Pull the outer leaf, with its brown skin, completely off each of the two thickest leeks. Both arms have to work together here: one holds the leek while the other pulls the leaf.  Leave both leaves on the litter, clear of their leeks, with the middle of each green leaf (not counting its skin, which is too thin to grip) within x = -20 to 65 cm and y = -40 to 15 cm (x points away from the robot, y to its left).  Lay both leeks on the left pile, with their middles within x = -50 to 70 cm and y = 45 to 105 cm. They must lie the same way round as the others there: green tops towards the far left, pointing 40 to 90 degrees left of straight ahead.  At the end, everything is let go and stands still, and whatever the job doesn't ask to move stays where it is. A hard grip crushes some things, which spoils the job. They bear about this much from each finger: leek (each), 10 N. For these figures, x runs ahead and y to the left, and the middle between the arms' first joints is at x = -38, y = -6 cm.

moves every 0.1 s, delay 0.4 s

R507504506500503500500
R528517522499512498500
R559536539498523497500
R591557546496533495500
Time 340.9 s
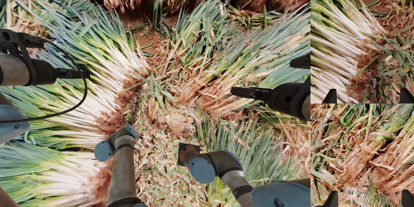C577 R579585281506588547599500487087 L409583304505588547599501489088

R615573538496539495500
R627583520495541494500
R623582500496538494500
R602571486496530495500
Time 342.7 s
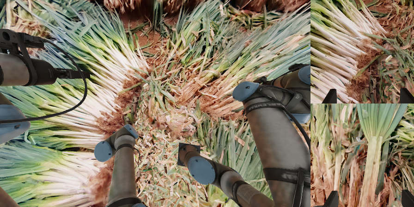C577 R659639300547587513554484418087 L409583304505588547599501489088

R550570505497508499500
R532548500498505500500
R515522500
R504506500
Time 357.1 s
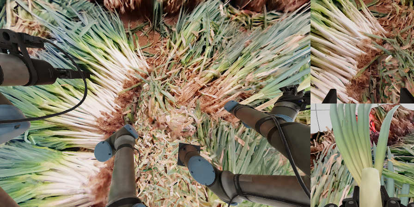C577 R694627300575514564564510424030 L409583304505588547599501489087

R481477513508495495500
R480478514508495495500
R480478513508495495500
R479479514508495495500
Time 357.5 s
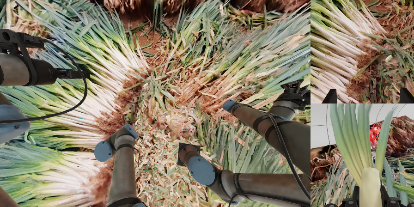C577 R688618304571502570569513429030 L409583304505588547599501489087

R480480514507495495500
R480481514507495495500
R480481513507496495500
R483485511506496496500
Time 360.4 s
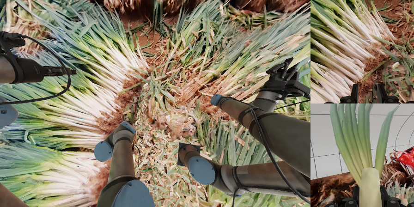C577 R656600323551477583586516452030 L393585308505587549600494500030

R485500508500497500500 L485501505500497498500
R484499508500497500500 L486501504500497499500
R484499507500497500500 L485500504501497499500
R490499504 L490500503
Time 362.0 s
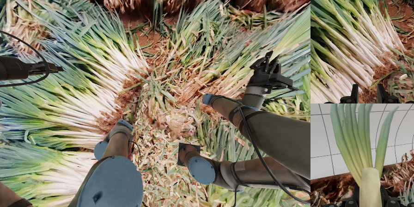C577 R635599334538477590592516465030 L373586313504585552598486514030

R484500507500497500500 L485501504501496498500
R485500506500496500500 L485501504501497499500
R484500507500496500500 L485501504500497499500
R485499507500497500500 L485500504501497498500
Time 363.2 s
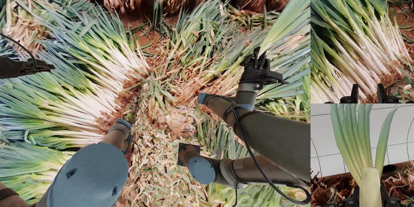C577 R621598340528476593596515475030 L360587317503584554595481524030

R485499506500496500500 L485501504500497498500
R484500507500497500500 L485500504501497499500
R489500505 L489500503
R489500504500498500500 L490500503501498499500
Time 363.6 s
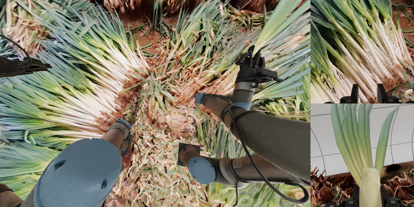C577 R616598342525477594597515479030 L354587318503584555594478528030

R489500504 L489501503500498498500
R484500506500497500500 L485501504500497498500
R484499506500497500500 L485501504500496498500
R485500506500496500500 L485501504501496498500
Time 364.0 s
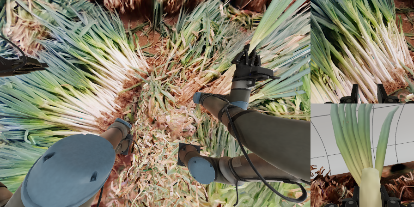C577 R611597344522477595597515481030 L350588319502583556593477530030

R484500507500496500500 L485501504501497498500
R484500507500497500500 L485501504501497499500
R484501507500497500500 L484500504500497499500
R490501504 L490500502
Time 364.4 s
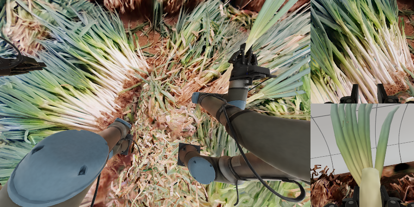C577 R606597346518477596598515485030 L345588321502583556591475534030

R490501504500498499500 L489500502500498499500
R487501504499498500500 L489501503501498499500
R483500506499497500500 L484501504501497498500
R484500506499497500500 L485501504501497498500
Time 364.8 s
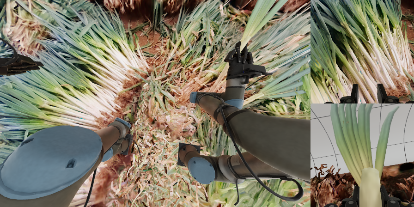C577 R601597348514476596598515489030 L340588322502582557589473537030

R485500506500497499500 L485501504500496498500
R484500505500496500500 L485501504500497498500
R484500506500496500500 L485501504501497498500
R483500506500497500500 L485501504501497499500
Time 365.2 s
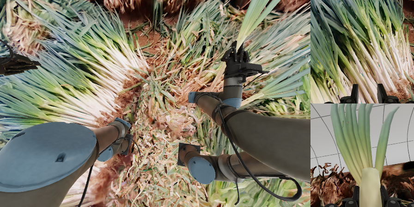C577 R596597350511477597599515492030 L335589323502582557587471539030

R489500504 L490500503
R489502503500498500500 L490500502500498499500
R489501504 L489500502500498498500
R483501505500496500500 L486501503500497498500
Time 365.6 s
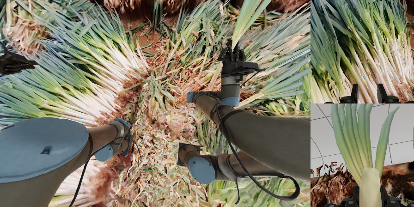C577 R590596352507477597599515497030 L330589325501581558585469542030

R484501505500497500500 L486501504501497499500
R484501505499496500500 L486501504501497499500
R483501505 L486501504501497498500
R483501505500497500500 L486501504500497498500
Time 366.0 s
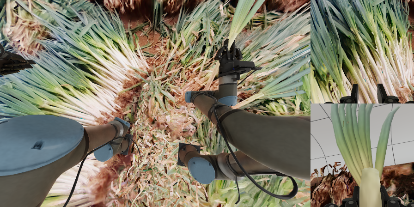C577 R585596353505476597599515499030 L326589326501581558583467545030

R483500505500497499500 L486501504500497498500
R490500503 L490500502
R489501503499498500500 L492500501
R488499503500498500500 L494500501501499500500
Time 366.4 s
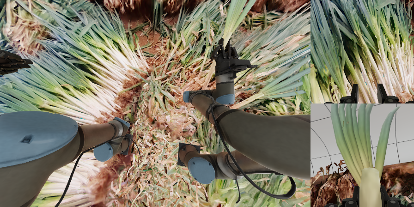C577 R579596355501477597599515503030 L321590327500581559581465548030

R483500504500497500500 L492501502501498499500
R483500504500497500500 L492501502
R483500504500497500500 L492502502500498499500
R484501504500497500500 L492500502
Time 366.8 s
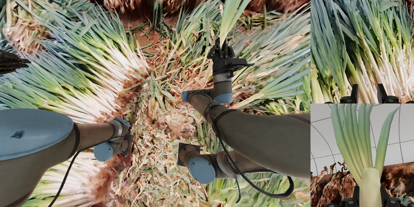C577 R575596356498477597599515506030 L318590328500581559580465549030

R484501504500497500500 L491500502500498499500
R483502504500497500500 L491500502
R488501503 L494501501
R489501503500498500500 L497500501
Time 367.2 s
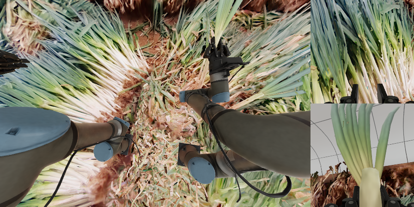C577 R569595357494477597598515510030 L316590329499580559578463551030

R488501503500497500500 L499500500
R483501503499497500500
R483502503499497500500
R483501503499497500500
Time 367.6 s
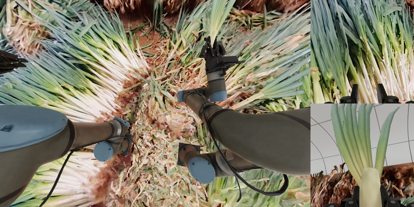C577 R565595358491477597598515512030 L314590329499580559577463551030

R484500503500497500500
R482501504500497500500
R483501504500497500500
R489502502
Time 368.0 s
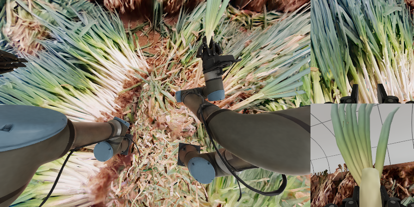C577 R559595359487477597598515516030 L313590329499580559577463551030

R489502502500498500500
R487502502500498500500
R483501503500497500500
R483501503499497500500
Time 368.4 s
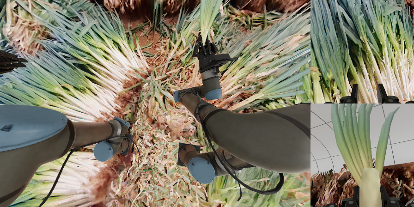C577 R553595360484477596597515520030 L313590329499580559577463552030

R483502503499497499500
R483502503500497499500
R483500502500497500500
R483501503500497500500
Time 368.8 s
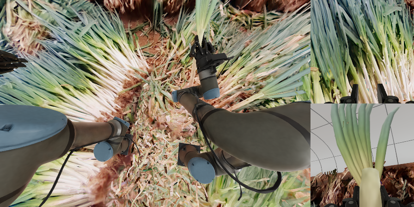C577 R547595361481477595596515523030 L313590329499580559577463552030

R489501502
R489500502
R487502502500498500500
R483501502500497500500
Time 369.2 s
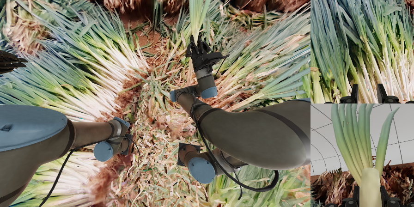C577 R542595362477478595595515526030 L313590329499580559577463552030

R483502502500497500500
R482502502500497500500
R483502503
R483501502500497500500
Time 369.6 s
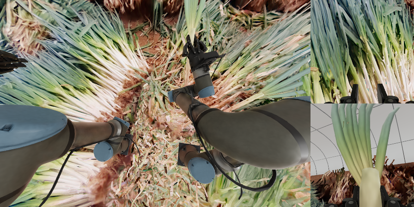C577 R538595362475477594595514529030 L313590329499580559577463551030

R483501502499497500500
R489502502
R489502502499498500500
R487501502500498500500
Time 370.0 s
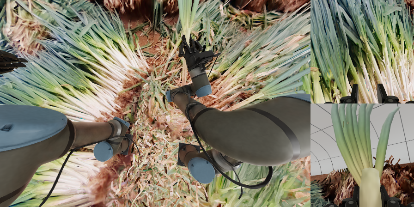C577 R531594363472477593594514532030 L313590329499580559577463551030

R482502502500497500500
R482502502
R483502502500497499500
R483502502
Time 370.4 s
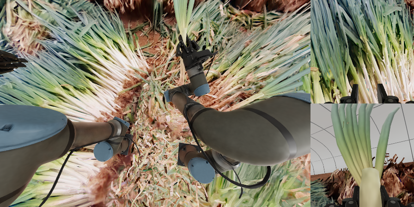C577 R527594363469477592593515534030 L313590329499580559577463551030

R483502502500497499500
R483502502500497500500
R489502502
R488503502
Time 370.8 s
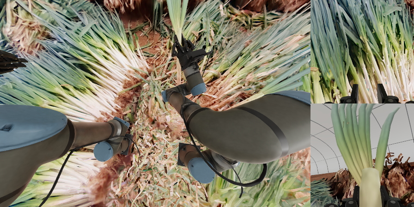C577 R521594364466477591592514538030 L313590329499580559577463551030

R487503502500499500500
R483503503500498500500
R483502502500497500500
R482502502500497499500
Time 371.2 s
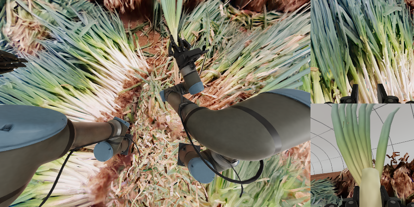C577 R516594364464477590591514540030 L313590329499580559577463551030

R483503502499497499500
R483503502
R483502502500497500500
R488502502
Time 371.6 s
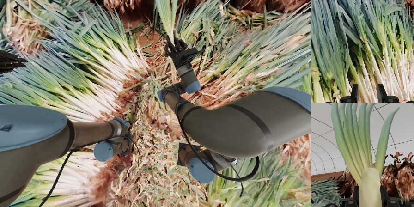C577 R510595365461477589589514543030 L313590329499580559577463551030

R489502502
R488503502500499500500
R483503502500498500500
R483503502500497499500
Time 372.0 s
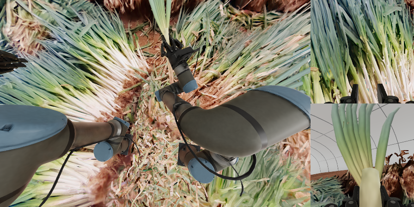C577 R504595366458477588588514546030 L313590329499580559577463551030

R482502502
R483503503500497499500
R483503503
R483503502500497500500
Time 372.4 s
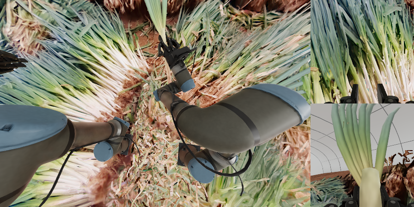C577 R500595366456477587587514548030 L313590329499580559577463551030

R488502501
R489503502
R487503502500498500500
R483504503
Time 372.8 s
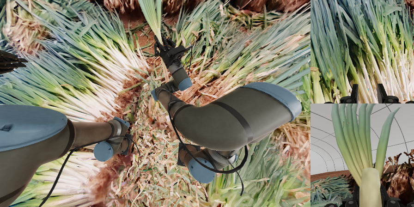C577 R494595367453477585585513550030 L313590329499580559577463551030

R483504503500497499500
R482503503
R483503502500498499500
R482503502500498500500
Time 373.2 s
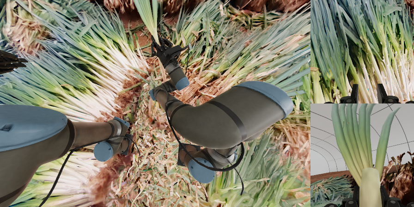C577 R489595368451476584584513552030 L313590329499580559577463551030

R484504503500497500500
R488503502
R489503502
R487503502500499499500
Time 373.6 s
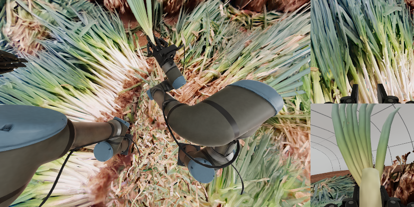C577 R483596368449476583583513554030 L313590329499580559577463551030

R483504503500498499500
R483504503
R482504503500498500500
R483504503500498499500
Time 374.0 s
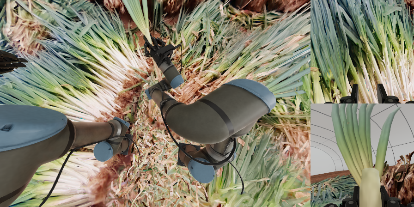C577 R479596369447476582582513556030 L313590329499580559577463551030

R483504503500497499500
R483504502
R488504501
R489504502500499500500
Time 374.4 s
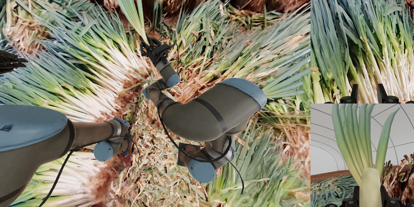C577 R473597370445476580580512558030 L313590329499580559577463551030

R488504503500498500500
R483504503
R482505502500498499500
R483505502500498499500
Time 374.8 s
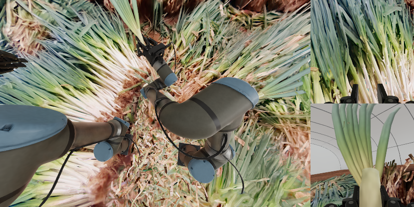C577 R468597371444476579579512560030 L313590329499580559577463551030

R483505503500497499500
R483505503
R483505503500498499500
R489504502
